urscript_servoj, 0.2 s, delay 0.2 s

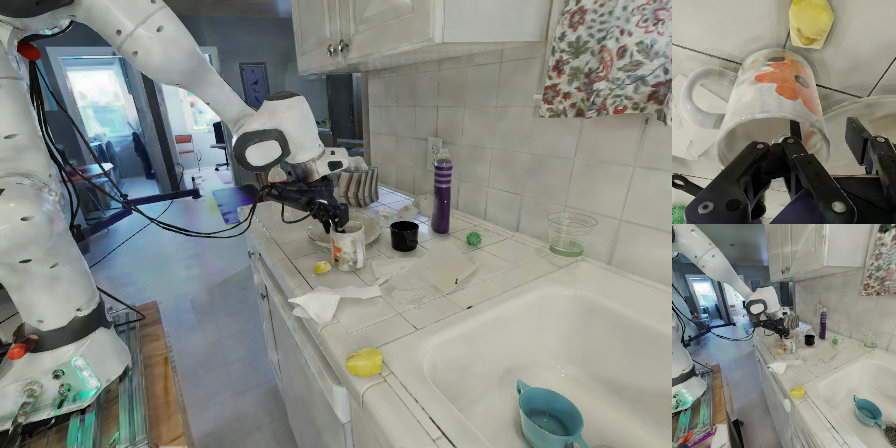R joints 4 3 -8 -140 19 161 -32, 557 -42 292, 33 6 -94, -20 98 0, 42. Camera 172 -698 614, 47 80 -37, 84 -53 -7
servoj([0.0710, 0.0552, -0.1445, -2.4473, 0.3241, 2.8152, -0.5518])
rq_move(133)

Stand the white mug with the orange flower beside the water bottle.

servoj([0.0702, 0.0611, -0.1437, -2.4367, 0.3431, 2.8112, -0.5799])
rq_move(255)
